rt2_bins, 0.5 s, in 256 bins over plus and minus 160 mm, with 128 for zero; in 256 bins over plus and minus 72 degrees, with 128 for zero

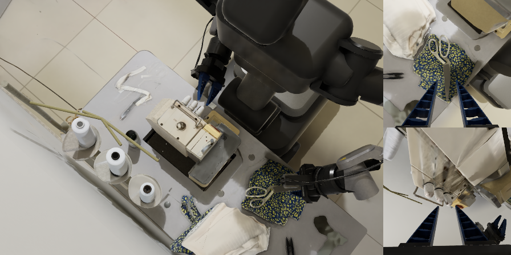R 181 -87 182, 93 37 1, -27 69 -67, 37. L 206 326 115, 29 -31 -90, -73 -68 0, 39. Camera 533 153 1410, -20 -17 -97, -64 77 0

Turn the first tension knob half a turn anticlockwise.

0 133 131 126 128 128 128 183 128 128 128 128 128 128 153
